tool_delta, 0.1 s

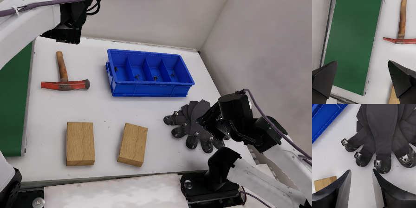R 353 580 538, -1 61 80, 88 38 -28, 36. L -174 407 565, -50 57 65, 86 27 43, 87. Camera 715, 22 69 69, 95 -30 0

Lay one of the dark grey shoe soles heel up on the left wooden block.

R496501507502501500499
